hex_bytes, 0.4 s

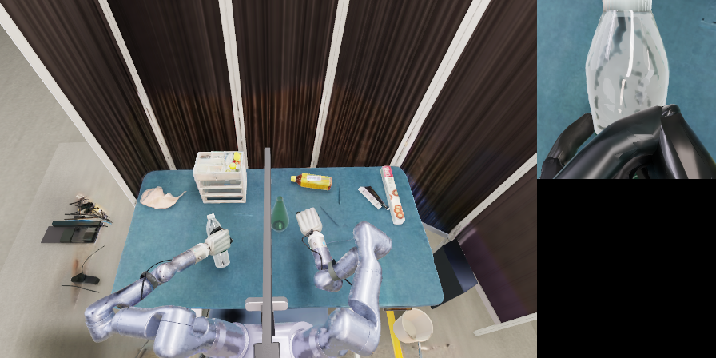R 137 1135 561, -14 96 24, -40 -28 88, 42, tips -20 90 119, -35 126 143, -30 78 86, -50 76 81, -58 75 62. L -230 1187 524, -26 89 37, 93 12 36, 57, tips 11 83 125, 25 132 144, 26 79 86, 39 79 72, 57 73 66. Camera 1310, -1 82 57, 100 1 0

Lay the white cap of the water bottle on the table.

A1398467E8927EA8617CF8008008008008008008008008008008008008008008007869206F27C7BA67B2E17800800800800800800800800800800800800800800800
